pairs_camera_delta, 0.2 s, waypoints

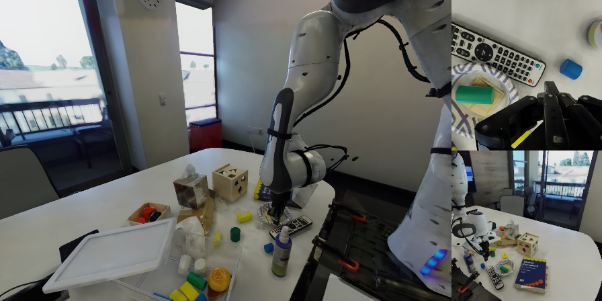R 191 267 679, 2 93 36, -63 29 -72, 0. Camera 603, -2 -93 -37

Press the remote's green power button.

position x=+1 y=+2 z=+0 rotation rx=+0.0 ry=+0.0 rz=-0.1
